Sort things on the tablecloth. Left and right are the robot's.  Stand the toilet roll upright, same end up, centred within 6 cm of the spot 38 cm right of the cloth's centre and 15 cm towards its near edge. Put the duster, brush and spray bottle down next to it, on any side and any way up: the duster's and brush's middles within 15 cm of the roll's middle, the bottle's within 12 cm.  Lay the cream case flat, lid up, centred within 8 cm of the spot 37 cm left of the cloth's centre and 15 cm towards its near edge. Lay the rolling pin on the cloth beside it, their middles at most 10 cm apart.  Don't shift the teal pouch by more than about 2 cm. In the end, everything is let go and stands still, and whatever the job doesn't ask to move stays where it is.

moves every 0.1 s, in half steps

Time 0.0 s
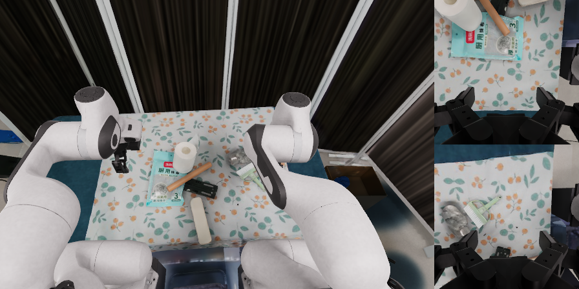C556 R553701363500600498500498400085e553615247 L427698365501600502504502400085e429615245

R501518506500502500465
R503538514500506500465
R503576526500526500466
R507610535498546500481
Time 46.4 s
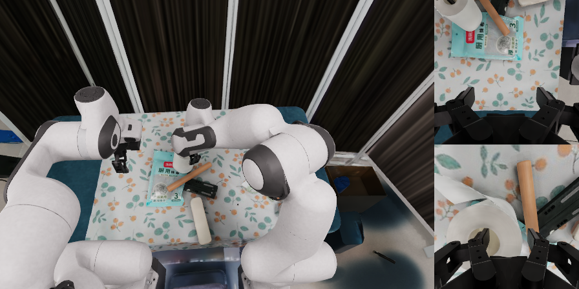C556 R475747397482598493547502412054e542618323 L427698365501600502504502400085e429615245

R503500494
R502500496
hold
hold
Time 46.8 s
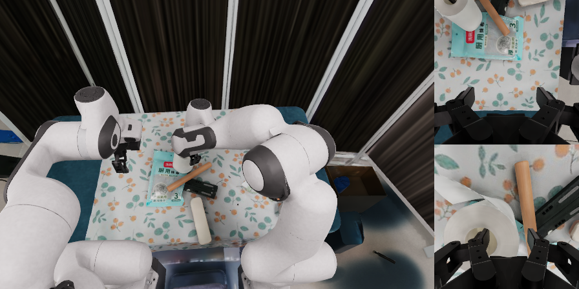C556 R476746396483598493547502412054e542618322 L427698365501600502504502400085e429615245

hold
R498500502500500500460
R498500502500500500460
R498500502500500500460
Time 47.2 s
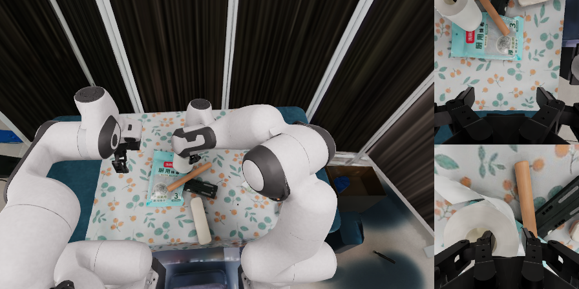C556 R476746396483598493547502412031e542618322 L427698365501600502504502400085e429615245

R498500502500500500463
R500502502500500500475
R500504502498500500477
R500504502500500500477
R500502502500500500477
R500502504
R500502504
R500502502
R500502504
R504478504
R507454507
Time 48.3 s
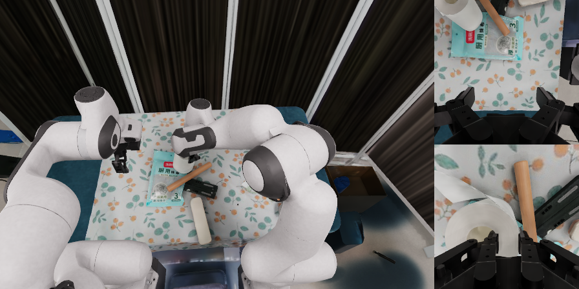C556 R476746396483598492547501412023e542617321 L427698365501600502504502400085e429615245

R526416505
R544380502
R588382485502506500490
R624396462502508500490
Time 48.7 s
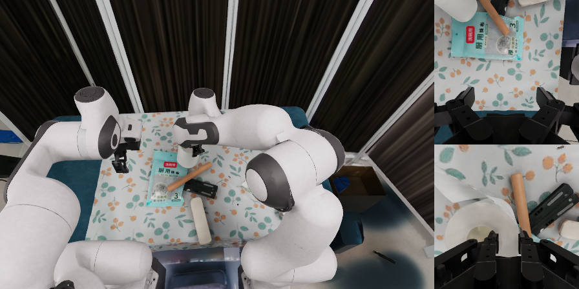C556 R483734398485599492545500411023e544613313 L427698365501600502504502400085e429615245

R657426441504512498490
R678450428504514496490
R687464420507516495490
R685468420507518495490
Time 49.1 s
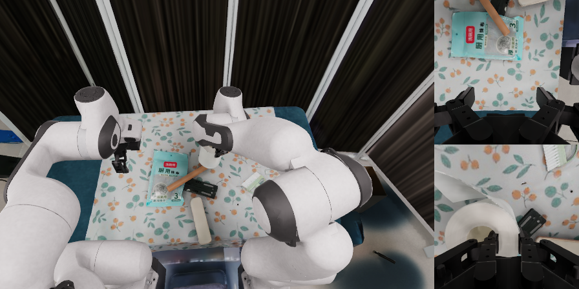C556 R508727391489599494538499407023e545608295 L427698365501600502504502400085e429615245

R681472422507518495490
R675476423506518497490
R672484425506518497490
R672492427506518497490
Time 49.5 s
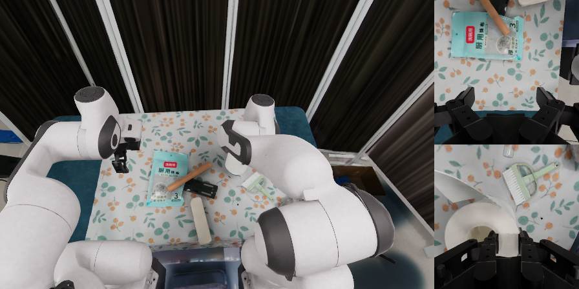C556 R536725382493600496527498404023e546607279 L427698365501600502504502400085e429615245

R674502429507516495490
R676508429507516491490
R673514435507514491490
R667518440507512491490
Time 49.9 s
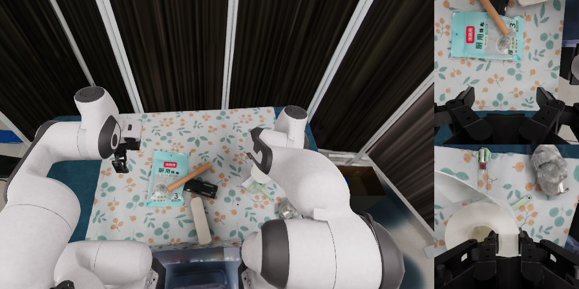C556 R562727372497600497517498401023e545608271 L427698365501600502504502400085e429615245

R644532450507506493490
R625542456507504493490
R581564472507500495490
R548584485504496496490
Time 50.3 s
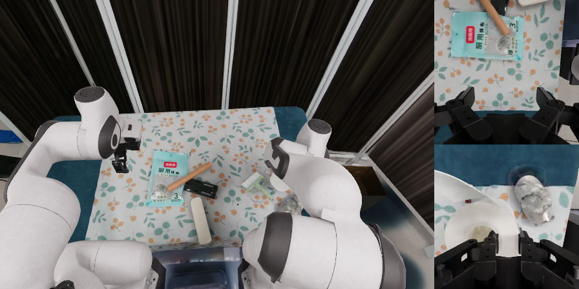C556 R580733366500600500511499401023e546607272 L427698365501600502504502400085e429615245

R521590496502494500490
R510592503500494500490
R507574507500494502490
R507558509
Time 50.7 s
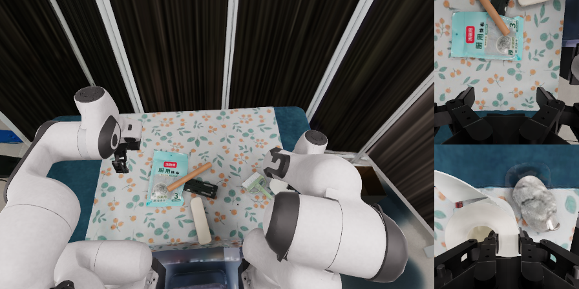C556 R581744365500600500512500401023e549606280 L427698365501600502504502400085e429615245

R507536507
R509520507
R509508507
R511504509
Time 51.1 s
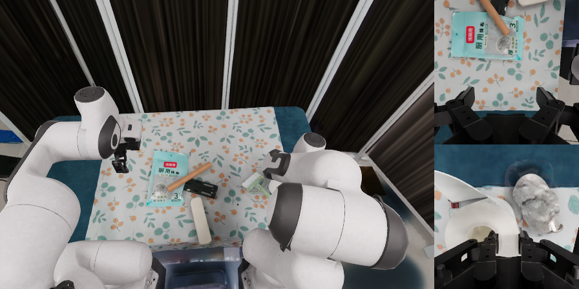C556 R580747365500600499512499401023e551606284 L427698365501600502504502400085e429615245

R511504509
R509504509
R509504507
R508506503
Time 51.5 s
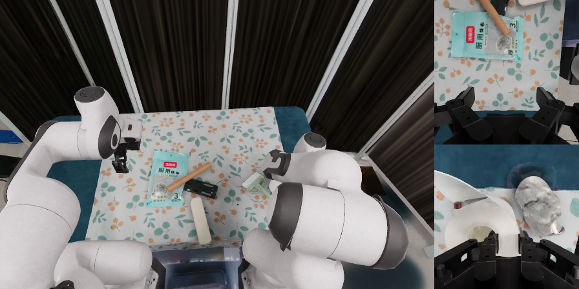C556 R581747365500600500514500401023e551606284 L427698365501600502504502400085e429615245

R506504503
R502504502
hold
hold
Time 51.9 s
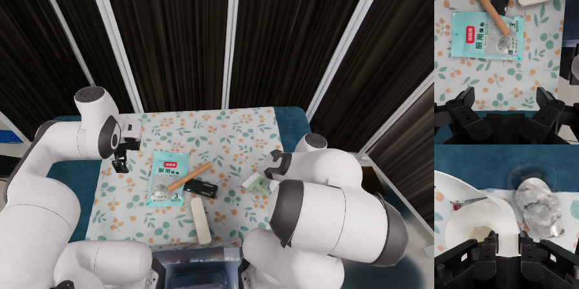C556 R582747365500600500514500401023e552606285 L427698365501600502504502400085e429615245

hold
hold
hold
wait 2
R498498500500500500529 L519510496500498500493
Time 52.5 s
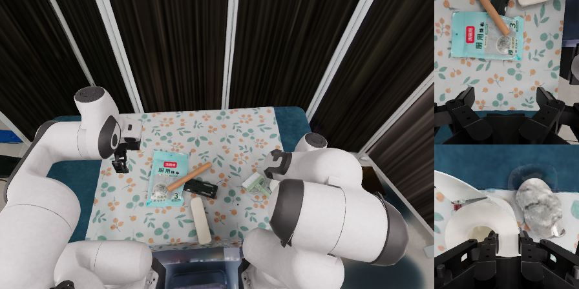C556 R582747366500600500514500401023e552606285 L427698365501600502504502400084e429615245

R498498500500500500529 L537518492500496500493
R498498500500500500529 L576536482500478500494
R498498500500500500521 L611552475502462500500
R498498498500500500508 L626560470502440500500
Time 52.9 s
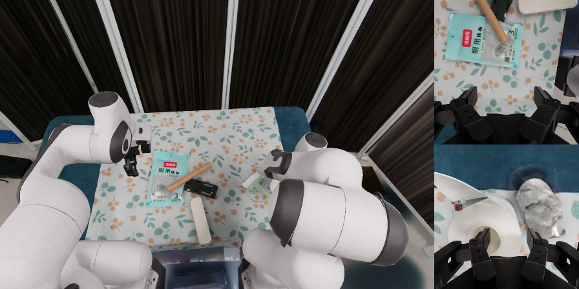C556 R582747366500600500514500401052e552606285 L436703363501600500516500401078e430615245

R496500498 L622564466504428500500
R496490498 L610564463504420500500
R496482498 L602562462504416500500
R496466498 L596564462504414498500
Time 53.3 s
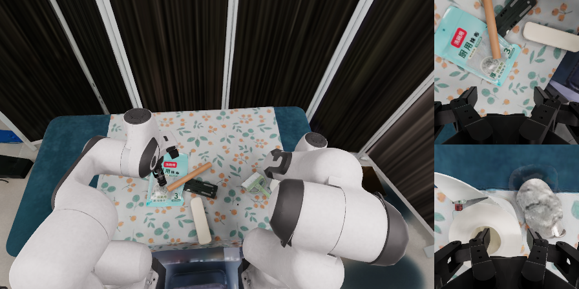C556 R582747366500600500514500401052e552606285 L452712358499600499548499413078e434615245

R496452496 L595566459506412499500
R497426494 L591570457506412499500
R497406494 L587574455504412500500
R497376492 L583576452504414498500
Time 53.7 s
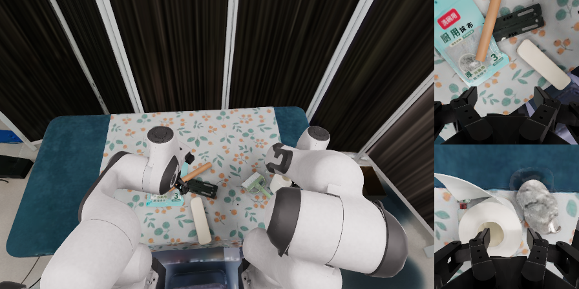C556 R582740367500600499514499401052e549607279 L467724350499600500585501447078e439617243

R495354489 L583580452502414498500
R495356487 L583584452502414498500
R493366487 L583588450500414496500
R493398485 L586594446500416496500
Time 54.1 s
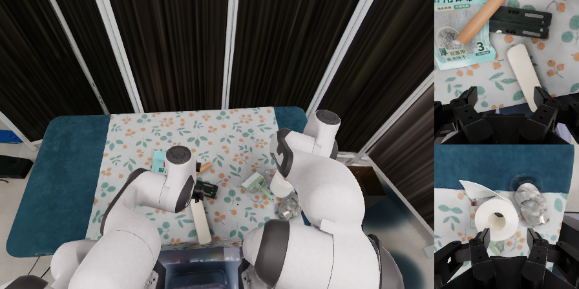C556 R583720367501600499514499401052e543609267 L478735343498600501599502489078e443617243

R491426485 L588598445498420496500e539480556
R491458487 L575600451498436496500e542474579
R493478487 L560598462496452496500
R493490489 L540582480497470494500
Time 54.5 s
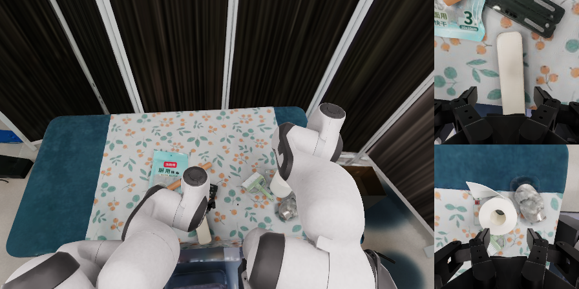C556 R583714367501600500514500401052e541610262 L487748335497600503598503520078e447615250

R493494489 L527568491495482493500
R493494489 L521546496493488491500
R493494489 L518528498495492493500
R493494489 L518514500497494494500
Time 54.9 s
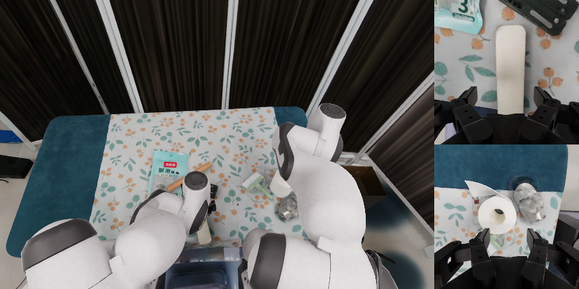C556 R582714367500600500514500401052e542610262 L488755334498600500597502525078e450612260

R495492491 L518504502498496496500
R497494494 L520500502
R499496494 L518500502
R500500496 L518500502
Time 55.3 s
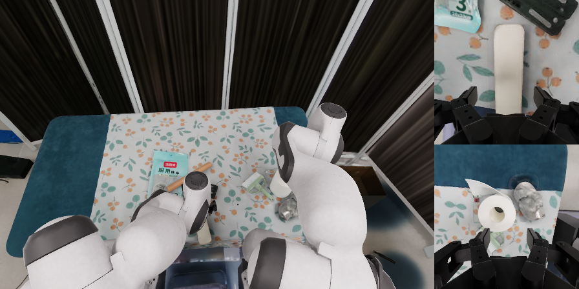C556 R582712366500600500514500401052e542610260 L489755334499600501597501526078e450612261

R500504496 L512502501
R500506496 L508502501
R502504498 L504502500
L500502498
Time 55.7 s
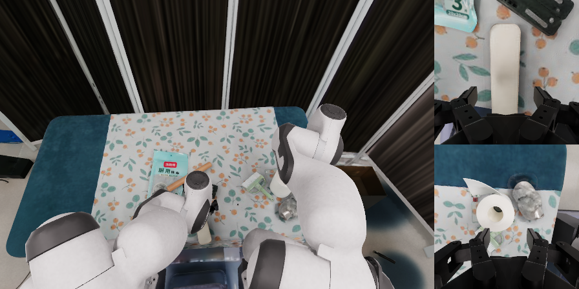C556 R581713365500600500514500401052e541611259 L490755335500600500596500526078e451612263

R504500502
R504500504
R504500504
R502500504
R502500504
hold
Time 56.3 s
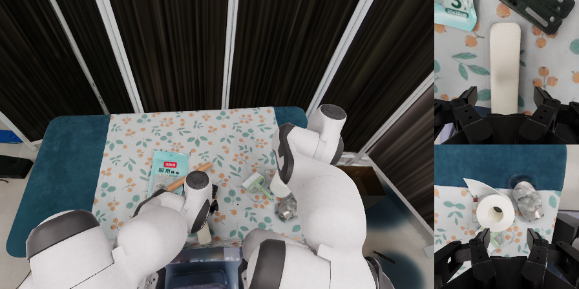C556 R582713365500600500514500401052e541611259 L490756334500600500596500527078e451612263

hold
hold
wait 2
L498518500
L496538500
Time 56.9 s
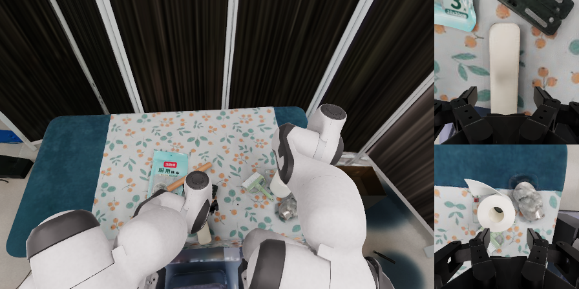C556 R582713366500600501514501401052e541611259 L490756335500600501596500526078e451612265

L496558498
L497572494
L503570492492498497500
L513560491491498493500e521502629
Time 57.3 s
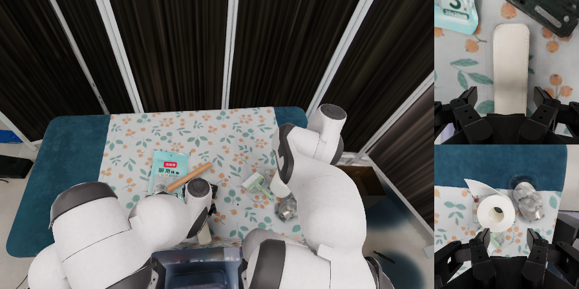C556 R582713366500600500514500401052e541611259 L488765335497600503597503526078e455611277

L517544494491498491500e526508585
L516534498495500493500e534514546
L512524501e532514521
L508516503
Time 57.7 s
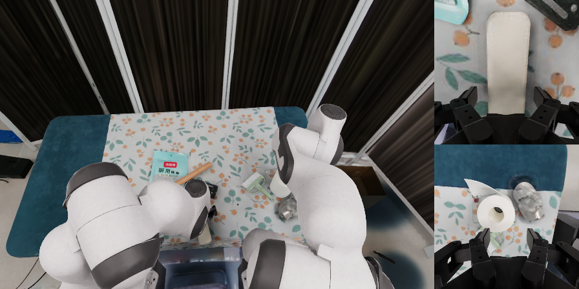C556 R582713366500600500514500401052e541611259 L490769334501600500596499527078e457612286

L501508506
L499506506
L499506506
L499506506
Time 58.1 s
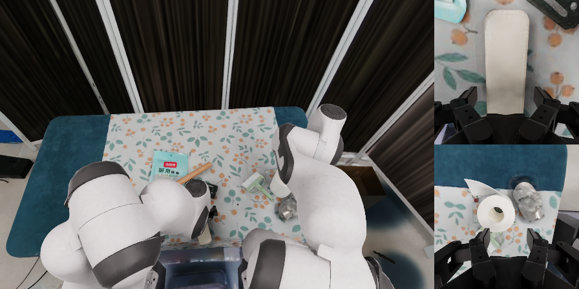C556 R582713366500600500514500401052e541611259 L490769334502600499596499527078e457612287

L497506508
L495506510
L495504508
L496504504
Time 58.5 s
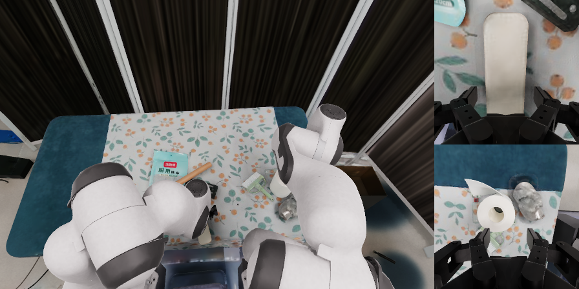C556 R582713366500600500515500401052e541611259 L490770335500600500596499526078e459612286

hold
hold
L502500496
L502498496
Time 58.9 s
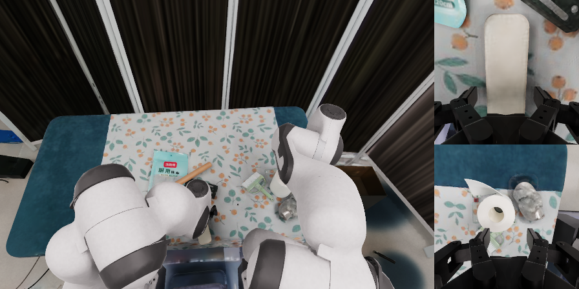C556 R582713366500600500515500401052e541611259 L489770335499600500597500526078e460613286

hold
hold
hold
L502498498500500498460
L502498498500500498460
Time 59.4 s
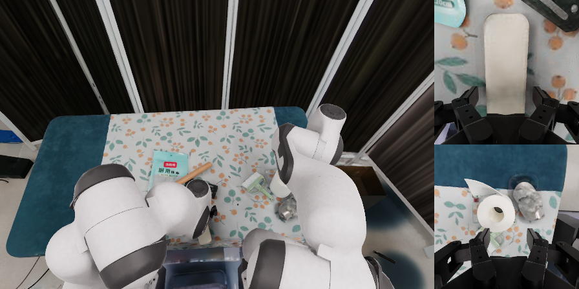C556 R582713366500600500515500401052e541611259 L490770335499600500597500526067e460613286

L502498498500500498460
L502498498500500498460
L500498498500500498460
L500498498500500498460
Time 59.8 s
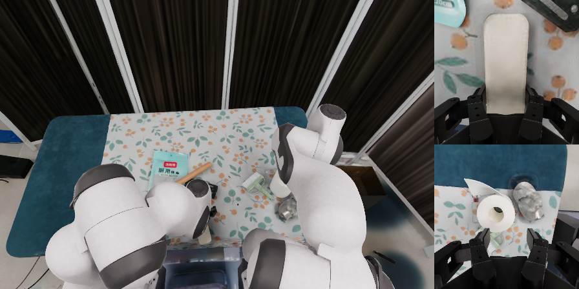C556 R582713366500600500515500401052e541611260 L490770335500600500597500526049e460613286

L500498498500500500460
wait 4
L500476498
L500452498
L489418505e428478398
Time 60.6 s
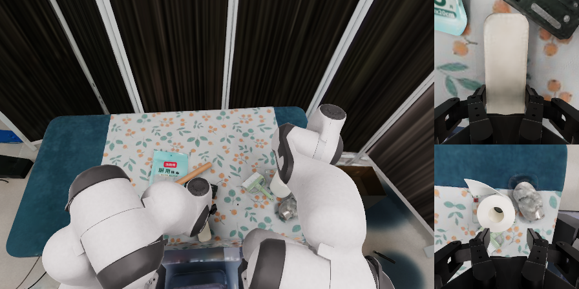C556 R582713366500600500514500401052e541611260 L490768337499600502597500526048e458612284

L478390502494500497490e430492334
L441382530494502497490e441500325
L411370569498506498490e455508327
L382372615504512496490e470508358
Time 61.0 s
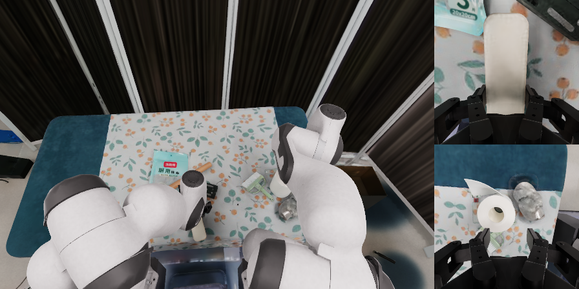C556 R582713366500600500514500401052e541611260 L483762337497600495596504527048e452610278

L361378645511514493490e478504399
L340398649511514493490e485502448
L330430634508514497490
L329464599504514502490
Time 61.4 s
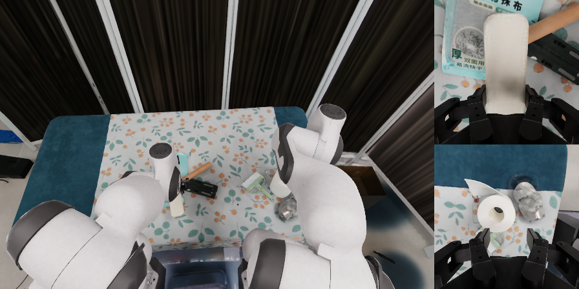C556 R582713366500600500514500401052e541611260 L460749358502600500598498521048e448610272

L331484579502514504490
L331494559500514502490
L328500549498514502490
L326510533498514500490
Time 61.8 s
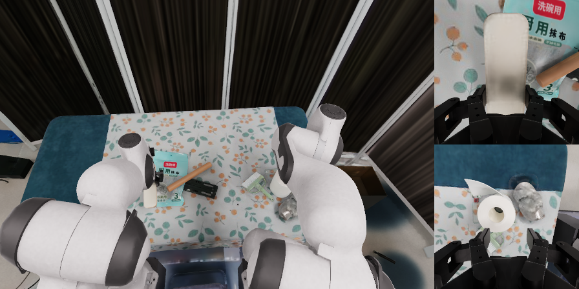C556 R582713366500600500514500401052e541611260 L434748365500600500599500516048e446608278

L323516520498512500490
L327524505500512498490
L330528495500512498490
L346536490500510500490
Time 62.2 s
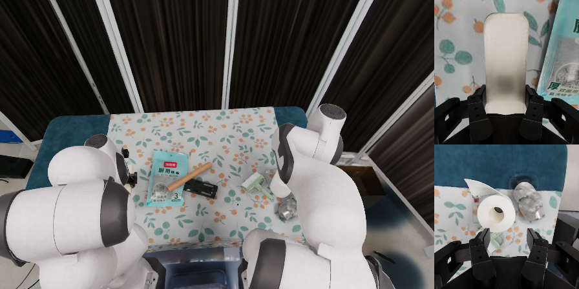C556 R582713366500600500514500401052e541611260 L408751363500600500599500511048e438607287

L361542488500508500490
L402560496500506500490
L435576505500506500490
L468580515
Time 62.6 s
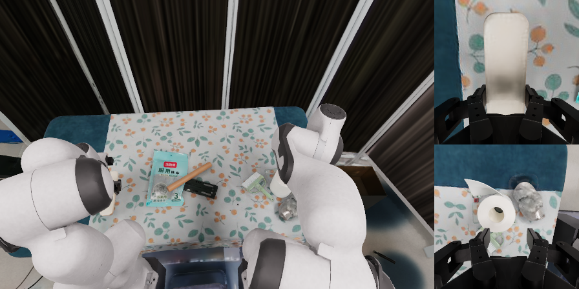C556 R582713366500600500514500401052e541611260 L393759359498600499600502508048e426608296

L488578521
L494562523
L492546523
L488524523
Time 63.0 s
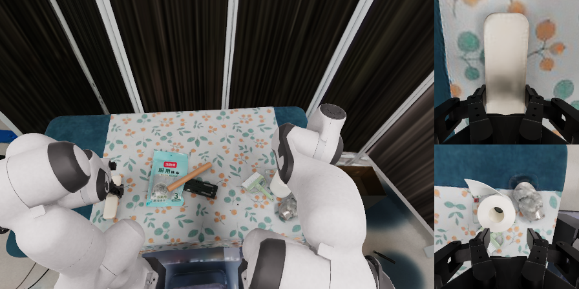C556 R582713366500600500514500401052e541611260 L394769359501600498600500507048e414611304

L488510521
L490500521
L492496519
L492496517
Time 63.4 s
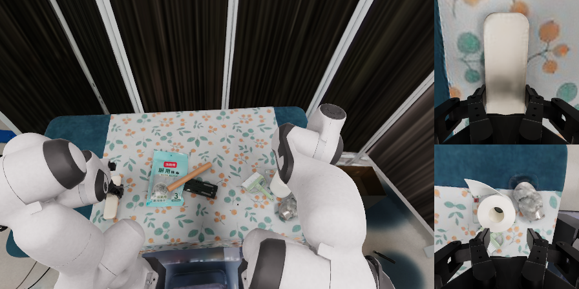C556 R582713366500600500514500401052e541611260 L393770360501600499600499508048e411612306

L492496517
L492496515
L495498512
L499500506
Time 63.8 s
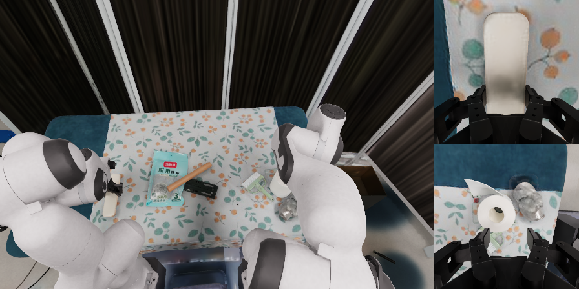C556 R582713366500600500514500401052e541611260 L392769362500600500600500508048e411612305

hold
hold
hold
hold
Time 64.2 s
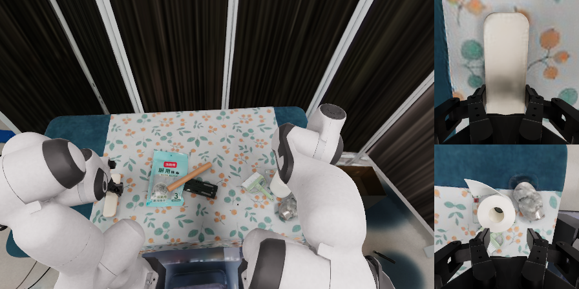C556 R582713366500600500514500401052e541611260 L392769362500600500600500508048e411612306

L500500500500500500525
L498498500500500500525
L500498500500500500525
L500498500500500500518
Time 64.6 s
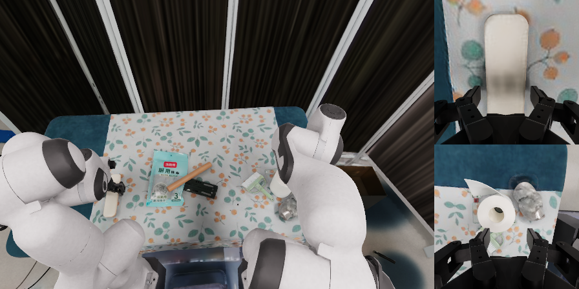C556 R582713366500600500514500401052e541611260 L392769362500600500600500508071e411612306

L500474498500500500505
L500450498
L512412501500504500500
L521376496498506502500
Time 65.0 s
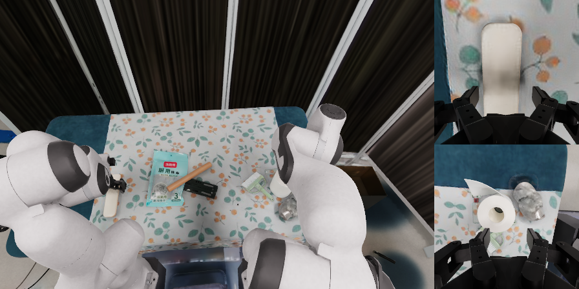C556 R582713366500600500514500401052e541611260 L394765364503600500600497509074e416611303

L562372504497520506500
L603378512497532508500
L646400523495546508500
L672420525493556505500
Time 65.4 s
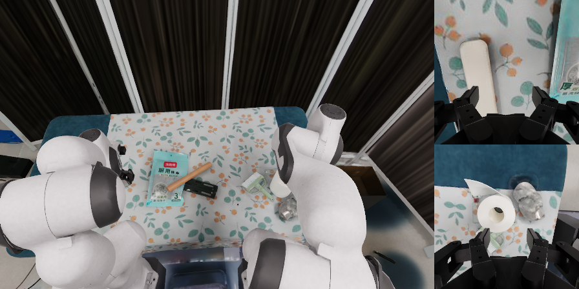C556 R582713366500600500514500401052e541611260 L408749369501600498600499493074e435607291

L678438530494562503500
L678450532492562501500
L675464536492564501500
L673474538490564501500
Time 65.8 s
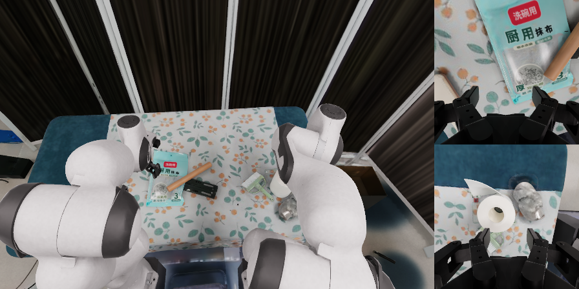C556 R582713366500600500514500401052e541611260 L436742376497600496592502462074e442608286

L673488540490566503500
L675502542488566503500
L676518544486560501500
L678530544484556498500
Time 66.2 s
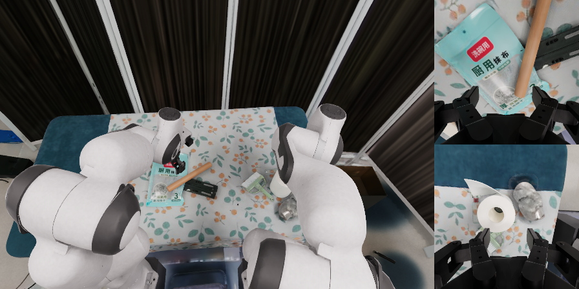C556 R582713366500600500514500401052e541611260 L461740383488599497574507433074e441609293

L655548538484540494500
L632562529485528490500
L585568515485514490500
L544568502487506493500
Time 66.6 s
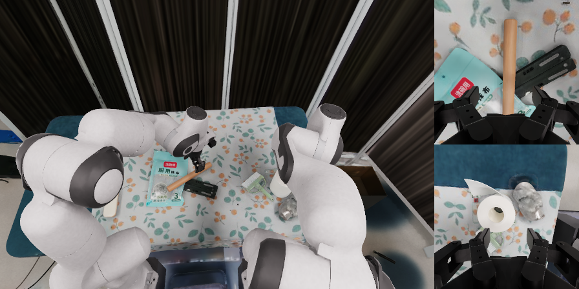C556 R582713366500600500514500401052e541611260 L480747388490599495563503422074e430613313

L514548497490502497500
L500524496494502501500
L500506498
L502496498
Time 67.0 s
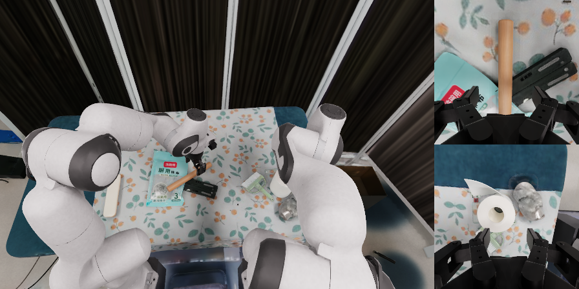C556 R582713366500600500514500401052e541611260 L480752387492599492563499422074e427616321

L502494498
L500494496
L496496496
L494496495
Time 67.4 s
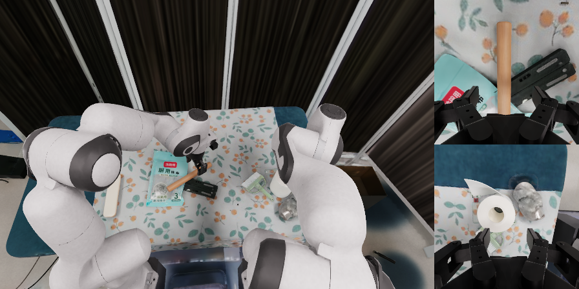C556 R582713366500600500514500401052e541611260 L481752387491599492562499422074e427616321

L494496497
L494496499
L496496500
L496496500
